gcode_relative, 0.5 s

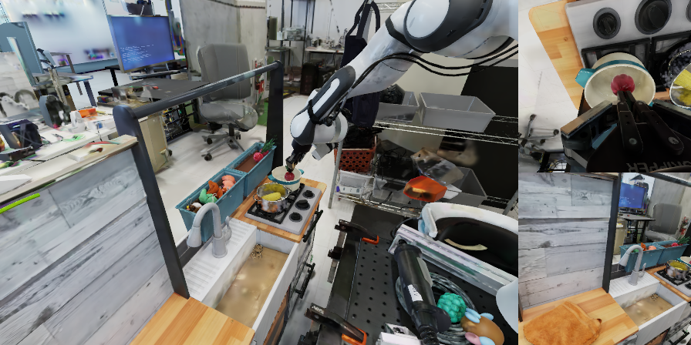R 625 -409 124, 31 -7 -95, 13 99 -4, 8. Camera 306 434 644, 41 -75 -52, -88 -48 0

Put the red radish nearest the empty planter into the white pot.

G91 G1 X0.5 Y0.6 Z-5.8 A0.1 B-0.1 C0.1 S0.0
